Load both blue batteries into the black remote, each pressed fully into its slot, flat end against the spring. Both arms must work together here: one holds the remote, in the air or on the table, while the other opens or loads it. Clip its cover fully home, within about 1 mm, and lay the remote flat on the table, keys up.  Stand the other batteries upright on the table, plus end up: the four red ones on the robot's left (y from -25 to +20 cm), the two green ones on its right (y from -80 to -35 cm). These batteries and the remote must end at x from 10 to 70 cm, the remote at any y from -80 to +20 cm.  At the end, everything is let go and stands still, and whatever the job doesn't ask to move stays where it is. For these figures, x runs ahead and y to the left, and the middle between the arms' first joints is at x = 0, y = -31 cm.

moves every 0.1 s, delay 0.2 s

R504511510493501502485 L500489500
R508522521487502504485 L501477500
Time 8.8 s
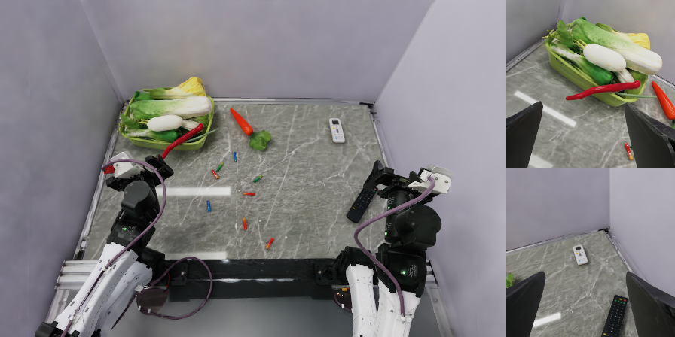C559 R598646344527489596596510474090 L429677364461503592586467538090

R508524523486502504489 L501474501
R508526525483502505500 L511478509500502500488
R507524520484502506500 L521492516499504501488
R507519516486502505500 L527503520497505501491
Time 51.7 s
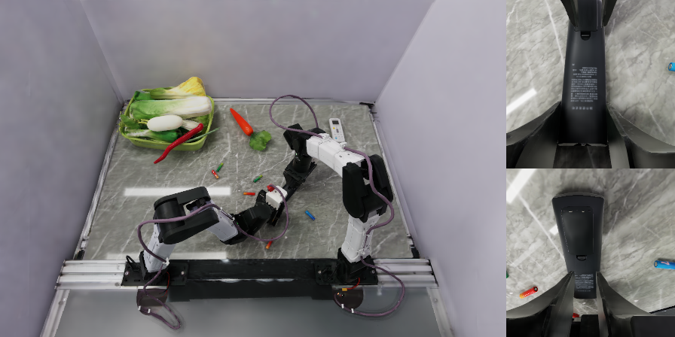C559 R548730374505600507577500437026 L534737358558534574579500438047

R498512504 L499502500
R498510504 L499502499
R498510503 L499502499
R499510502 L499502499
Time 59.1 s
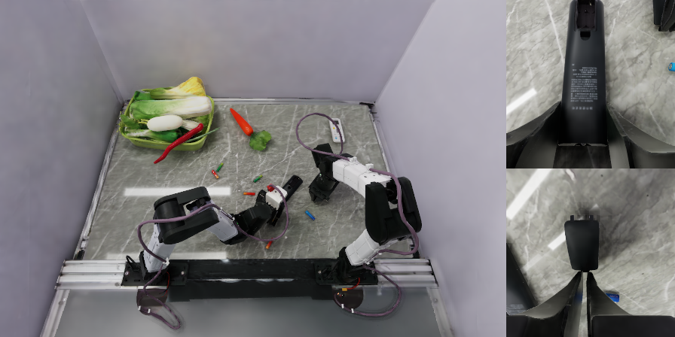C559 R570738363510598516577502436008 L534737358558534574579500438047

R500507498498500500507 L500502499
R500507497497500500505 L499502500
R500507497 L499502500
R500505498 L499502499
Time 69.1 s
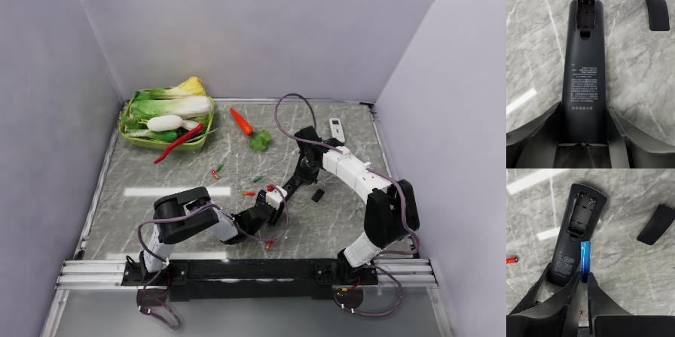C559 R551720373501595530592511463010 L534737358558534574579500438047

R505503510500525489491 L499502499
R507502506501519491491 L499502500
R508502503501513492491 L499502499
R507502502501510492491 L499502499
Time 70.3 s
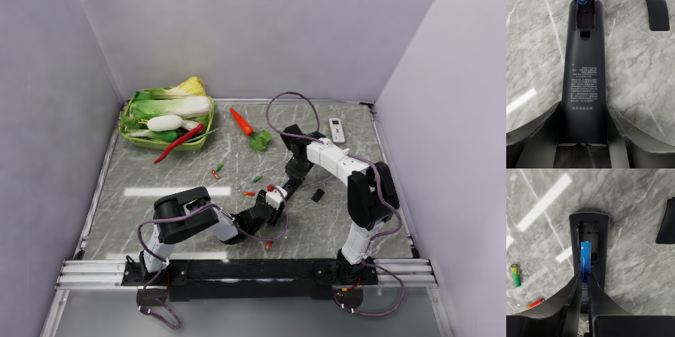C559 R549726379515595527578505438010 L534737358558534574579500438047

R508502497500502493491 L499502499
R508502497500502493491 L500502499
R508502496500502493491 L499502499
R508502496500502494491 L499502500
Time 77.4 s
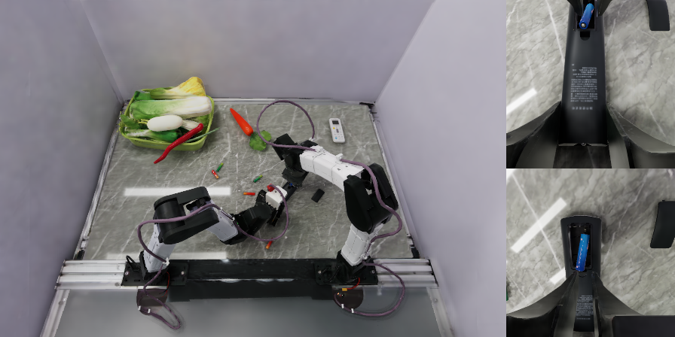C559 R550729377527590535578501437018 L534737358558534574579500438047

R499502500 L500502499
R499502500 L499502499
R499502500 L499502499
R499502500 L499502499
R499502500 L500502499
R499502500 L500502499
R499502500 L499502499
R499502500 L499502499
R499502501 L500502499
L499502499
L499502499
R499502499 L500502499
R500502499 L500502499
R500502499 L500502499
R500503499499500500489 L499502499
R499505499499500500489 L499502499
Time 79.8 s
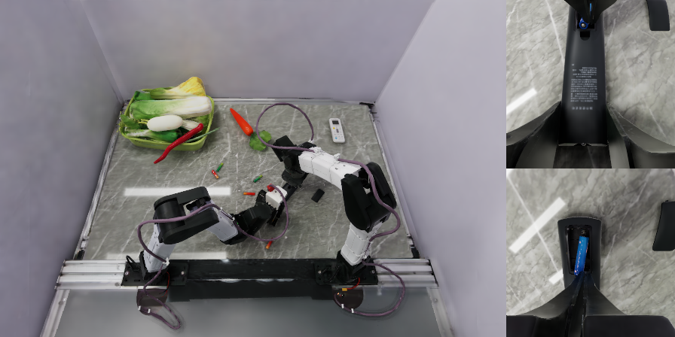C559 R550731377527590534578500437004 L534737358558534574579500438047

L500502499
L499502499
R499501500 L500502499
R499503500 L499502499
R500504501 L499502499
R501504502 L500502499
R503505503 L500502499
R505505504 L500502499
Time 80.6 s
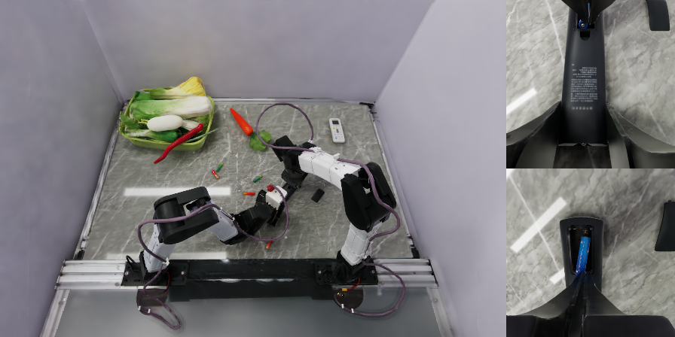C559 R550731377527590535578501437004 L534737358558534574579500438047

R506506505 L500502499
R508507506 L499502499
R510508506 L500502499
R509509505 L500502499
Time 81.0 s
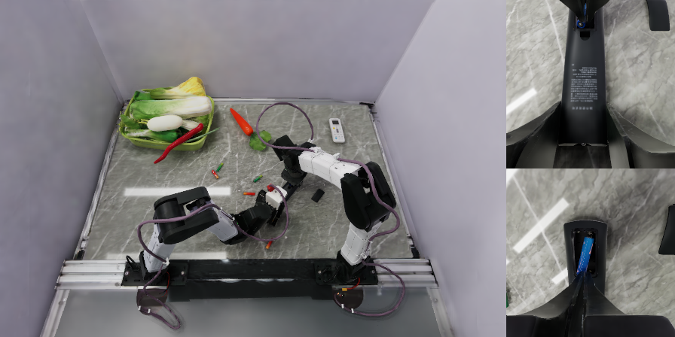C559 R550732378526590535578502437004 L534737358558534574579500438047

R508509503 L499502499
R506510500497499499500 L499502499
R505512499497499499500 L499502499
R505513497497499499500 L499502499
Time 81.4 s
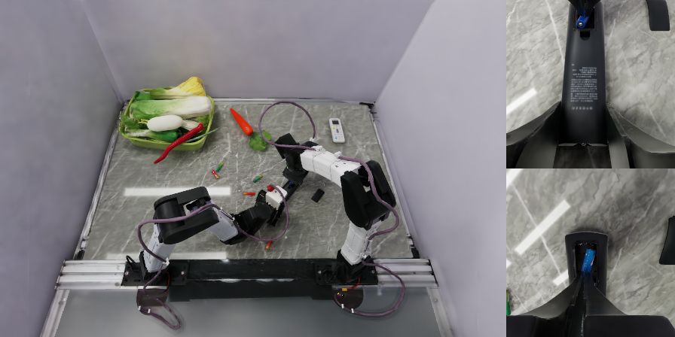C559 R551733381526590536578503437004 L534737358558534574579500438047

R505515497497499499500 L499502499
R505515497 L500502499
R505514497497500499500 L499502499
R505514497497500499500 L499502499
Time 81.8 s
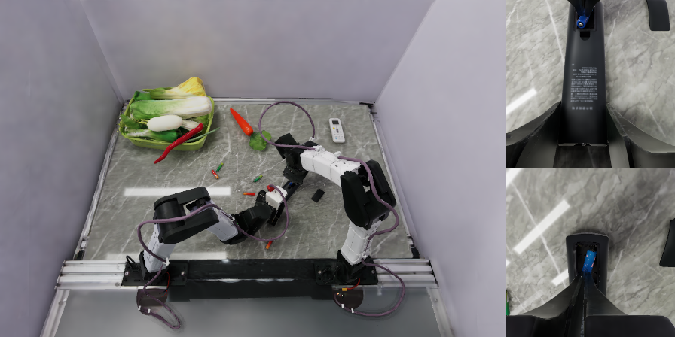C559 R551733381526589537579503438005 L534737358558534574579500438047

R505514497497501499500 L499502499
R505514497 L499502499
R505514497 L500502499
R505514497 L499502499
R505514497 L499502499
R504511497 L500502499
R504507498 L500502499
R503504498 L499502499
R502500499 L499502499
R502497499 L499502499
R501493499 L500502499
R501490499 L499502499
R500487499 L499502499
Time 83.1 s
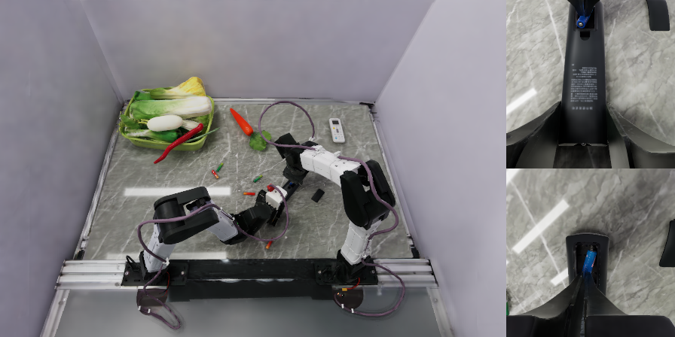C559 R551733381526590536579502438005 L534737358558534574579500438047

R498487497 L499502499
R497488495 L500502499
R497490494 L499502499
R496491493 L500502499
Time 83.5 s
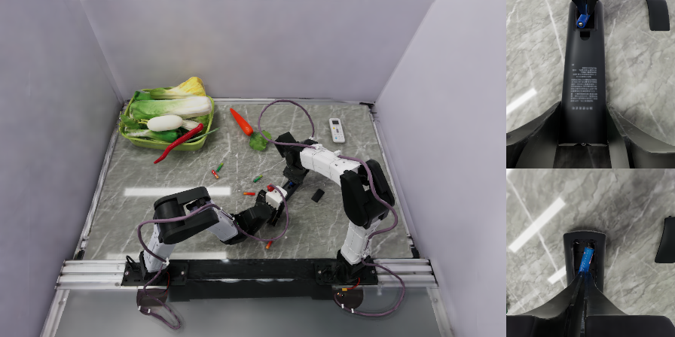C559 R552732380527590533579499438005 L534737358558534574579500438047

R495491492 L499502499
R495491490 L500502499
R497491491 L500502499
R500491492 L500502499
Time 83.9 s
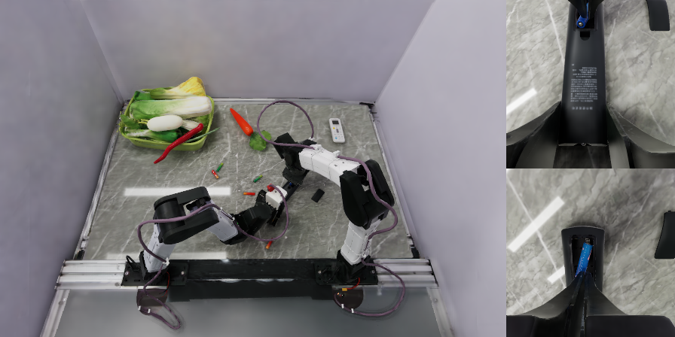C559 R551732379527590533579499438005 L534737358558534574579500438047

R501491494 L500502499
R501491494 L499502499
R501491494 L500502499
R501491494 L500502499
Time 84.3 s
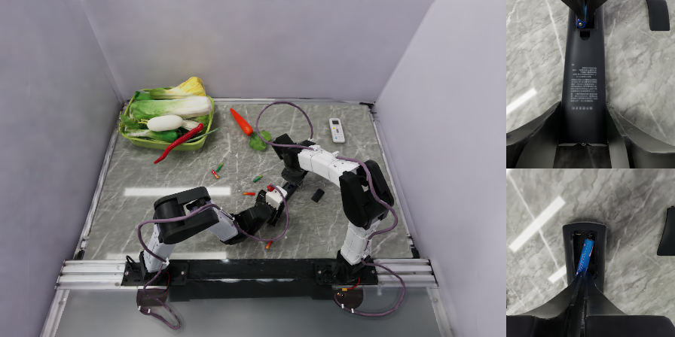C559 R550732378527590533578500438005 L534737358558534574579500438047

R501492495 L499502499
R501493498 L499502499
R502497499 L500502499
L500502499
L500502499
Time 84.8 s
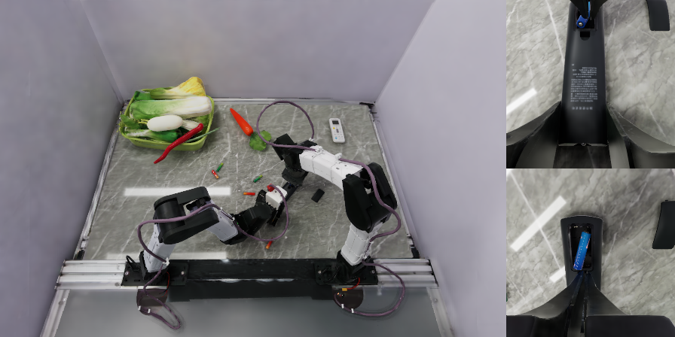C559 R550729377526590534578501438005 L534737358558534574579500438047

L499502499
L499502499
L499502499
L500502499
R500503501 L500502499
R500506502 L500502499
R499506502 L500502499
R499505503 L500502499
R498503504 L500502499
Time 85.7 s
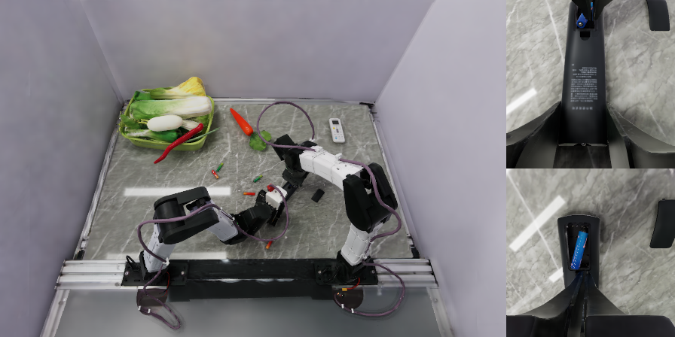C559 R550730376527590533578500437005 L534737358558534574579500438047

R498503504 L499502499
R498503504 L499502499
R498503504 L499502499
R498503504 L500502499
R499503503 L500502499
R500503502 L499502499
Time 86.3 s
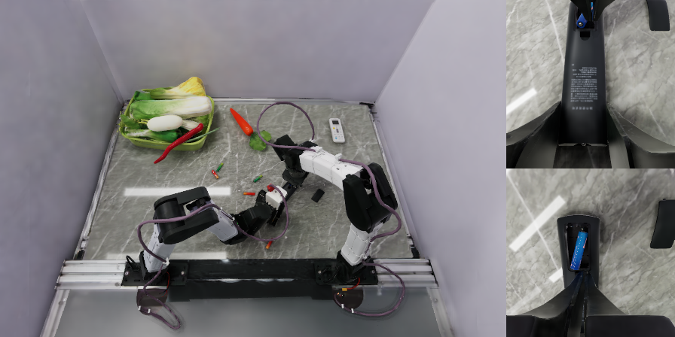C559 R550730376527590534578500437005 L534737358558534574579500438047

R500503501 L499502499
R501502500 L499502499
L500502499
L499502499
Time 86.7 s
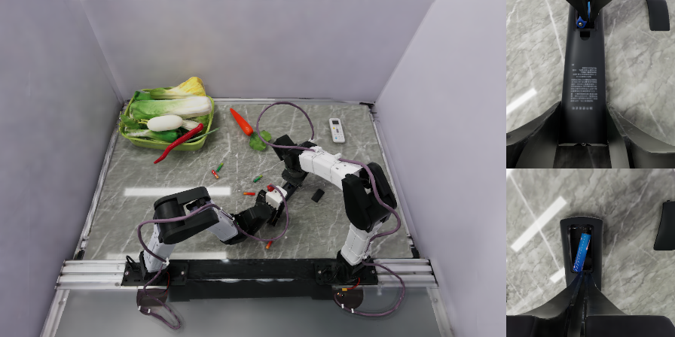C559 R550731377527590534578501437005 L534737358558534574579500438047

L499502499
R500503499 L499502499
R499507499 L499502499
R500507500 L500502499
R501507501 L500502499
R502504504 L499502499
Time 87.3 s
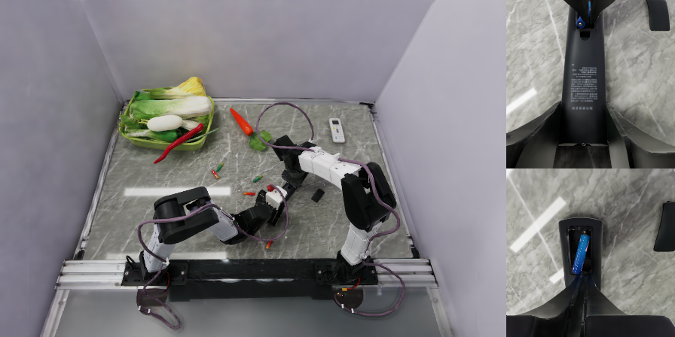C559 R550732377527590534578500437005 L534737358558534574579500438047

R503503505 L500502499
R506504507 L499502499
R507504507 L499502499
R508505509 L499502499
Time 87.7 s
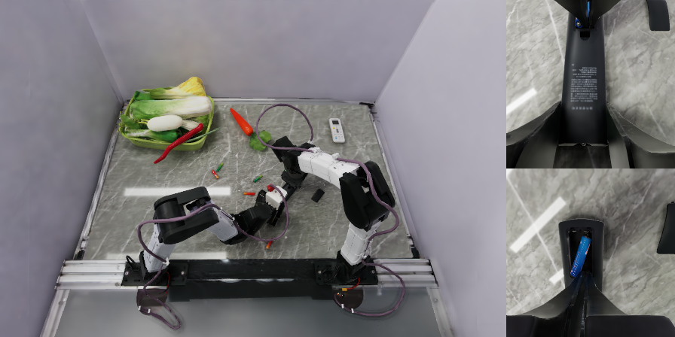C559 R550733377527590534578500437005 L534737358558534574579500438047

R508506510 L500502499
R506505509 L499502499
R504506508 L500502499
R504509508 L500502499
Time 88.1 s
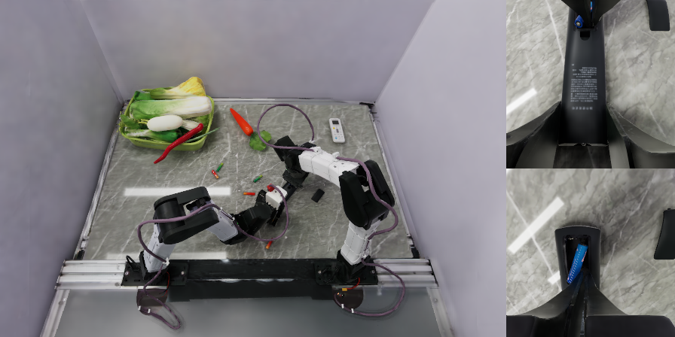C559 R552734378528590533578499437005 L534737358558534574579500438047

R503511507 L500502499
R503512505 L500502499
R503510503 L500502499
R503509503 L500502499
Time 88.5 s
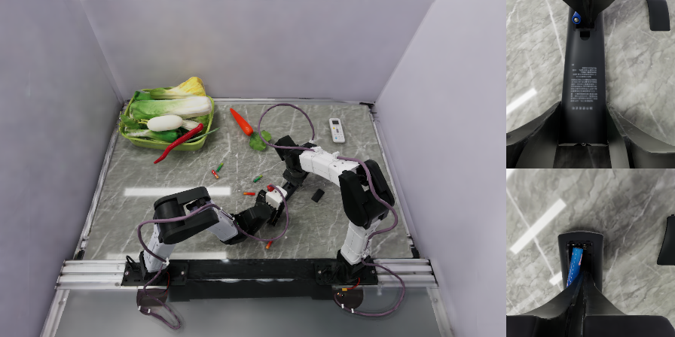C559 R552735379527590534578500438004 L534737358558534574579500438047

R503508503 L500502499
R503508502 L500502499
R503508502 L500502499
R503508502 L500502499
R503507502 L500502499
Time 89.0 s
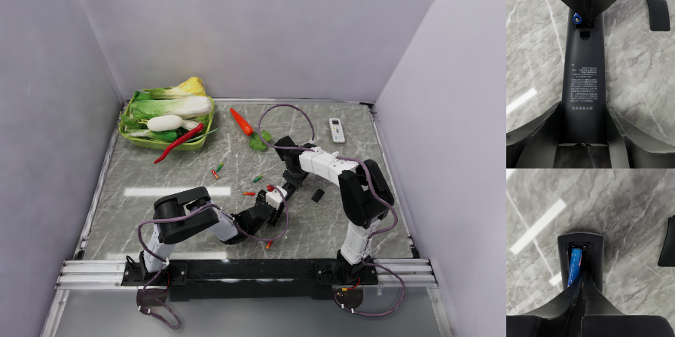C559 R552735380527590535578500438003 L533737358558534574579500438047

R503507502 L500502499
R502506502 L500502499
R502503502 L500502499
R502499502 L500502499
R501496501 L500502499
R501493501 L500502499
R500489501 L500502499
R500486500 L500502499
R498484498 L500502499
R496481496 L500502499
R494481494 L500502499
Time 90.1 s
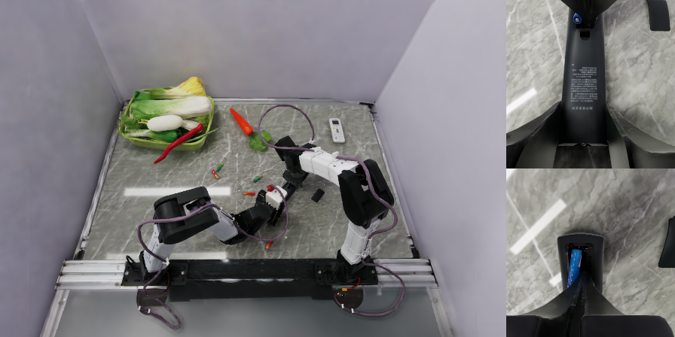C559 R552735380527590535578500438003 L533737358558534574579500438047

R494481492 L500502499
R493481491 L500502499
R494481492 L500502499
R496481494 L500502499
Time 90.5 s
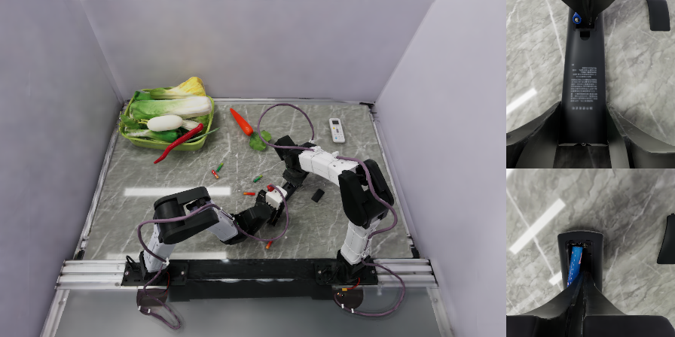C559 R551734379528590534578500437004 L533737358558534574579500438047

R498481496 L500502499
R498481497 L500502499
R498481497 L500502499
R498483497 L500502499
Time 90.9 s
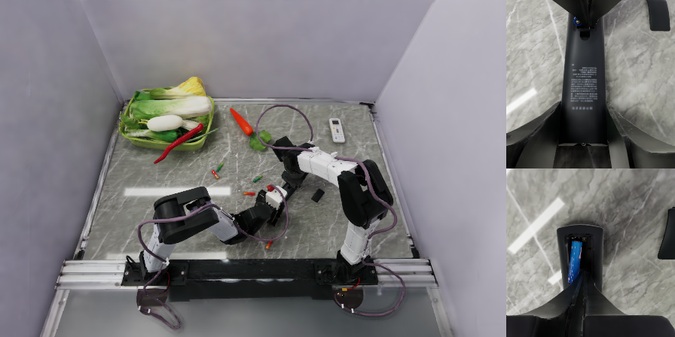C559 R551734378528590533578499437004 L533737358558534574579500438047

R498488500 L500502499
R498495501 L500502499
R498501501 L500502499
R498503501 L500502499
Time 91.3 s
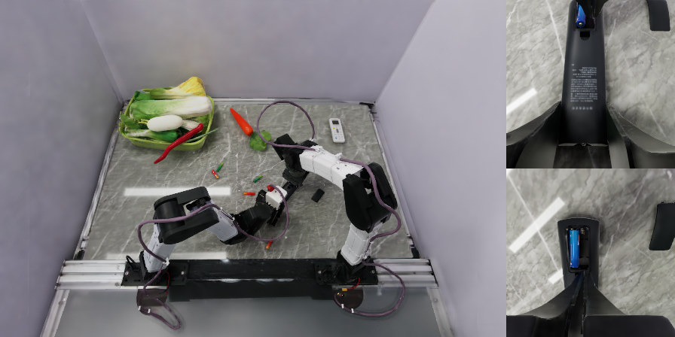C559 R551729377527590534578500437004 L533737358558534574579500438047

R498503501 L500502499
R498503501 L500502499
R499502501 L500502499
R499502501 L500502499
R499502501 L500502499
R499502501 L500502499
R499502501 L500502499
R499502501 L500502499
R499502501 L500502499
R499502501 L500502499
R499502501 L500502499
R499502501 L500502499
L500502499
L500502499
